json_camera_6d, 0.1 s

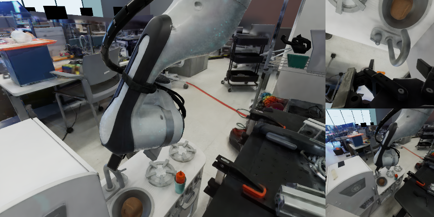R -149 174 594, -39 73 56, -29 48 -83, 87. Camera 631, 0 -87 -49
{"arm": {"position": [-0.149, 0.174, 0.594], "rotation": [0.873, 0.487, -0.021, -0.287, 0.479, -0.829], "gripper": 0.087}}

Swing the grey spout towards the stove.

{"arm": {"position": [-0.152, 0.177, 0.596], "rotation": [0.871, 0.490, -0.020, -0.288, 0.477, -0.830], "gripper": 0.087}}
